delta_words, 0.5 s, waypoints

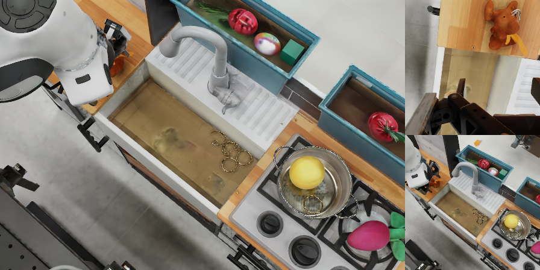R -167 774 367, 10 97 21, 45 -23 86, 81. Camera 984, 0 95 30, 100 0 0

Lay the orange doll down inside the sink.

R left 32 down 10 away 72 tipnear 13 ccw 3 tipleft 6 close 1
